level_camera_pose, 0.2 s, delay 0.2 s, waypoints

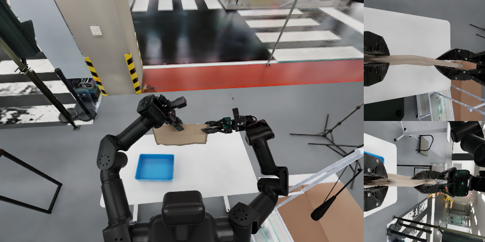R 121 784 563, -96 26 5, 3 -7 100, 11. L -2 782 563, 50 86 2, 6 0 -100, 7. Camera 1298, 0 78 62, 100 1 0
R530696391404526505503493600011 L500695391550586502506500400007

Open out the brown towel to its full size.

R534695390404527504502493600056 L500695391551586502505500400000
